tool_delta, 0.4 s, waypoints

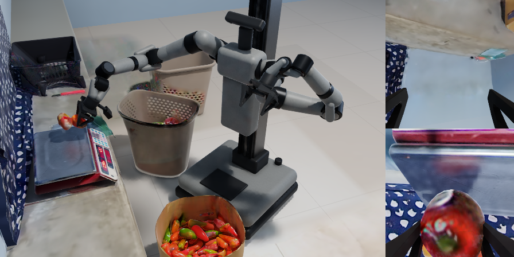R -486 953 1454, -60 80 -7, 26 11 -96, 57. L 212 759 1239, -52 64 -57, 73 -1 -68, 89. Base. Camera 1594, 0 56 83, 100 0 0

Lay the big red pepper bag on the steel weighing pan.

R494522533497497487494 B500500500
